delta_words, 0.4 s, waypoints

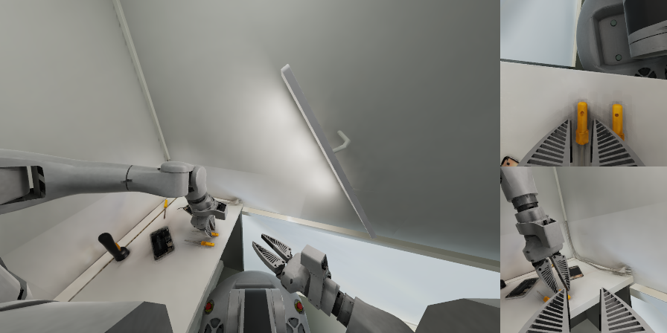R 38 477 290, -70 15 70, 71 17 68, 40. L -172 570 392, 2 99 14, -16 14 -98, 26. Base. Camera 597, 0 51 86, 100 0 0

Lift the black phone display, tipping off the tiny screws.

R tipaway 0 open 1 L left 1 up 21 near 1 ccw 1 open 10 B499500501
